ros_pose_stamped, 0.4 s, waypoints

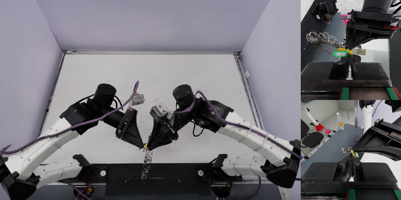R 32 6 322, -55 81 -21, 83 54 -11, 2. L 38 38 328, -38 -89 -25, -20 -18 96, 2. Camera -172 9 946, 52 0 -86, -1 -100 0
right_pose: {position: {x: 0.0317, y: 0.0059, z: 0.3220}, orientation: {x: -0.402, y: -0.667, z: -0.262, w: 0.571}}
right_gripper: {position: 0.0021}
left_pose: {position: {x: 0.0378, y: 0.0376, z: 0.3279}, orientation: {x: 0.763, y: -0.202, z: -0.089, w: 0.607}}
left_gripper: {position: 0.0023}

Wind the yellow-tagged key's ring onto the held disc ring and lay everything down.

right_pose: {position: {x: 0.0407, y: 0.0162, z: 0.3298}, orientation: {x: -0.363, y: -0.682, z: -0.272, w: 0.574}}
right_gripper: {position: 0.0000}
left_pose: {position: {x: 0.0405, y: 0.0353, z: 0.3250}, orientation: {x: 0.767, y: -0.220, z: -0.101, w: 0.594}}
left_gripper: {position: 0.0000}
